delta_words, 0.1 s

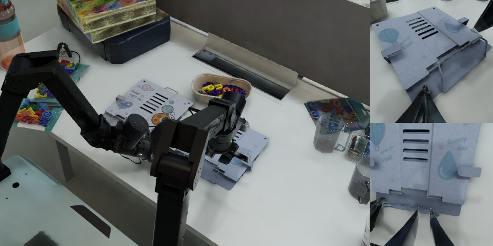R 92 989 885, 1 95 31, 86 15 -48, 17. L -19 1042 939, 81 54 25, 29 0 -96, 0. Camera 1054, 0 70 72, 100 -1 0

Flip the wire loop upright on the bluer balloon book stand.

R left 8 down 7 away 15 tipnear 7 ccw 1 tipleft 11 open 1 L left 5 down 8 near 1 tipleft 2
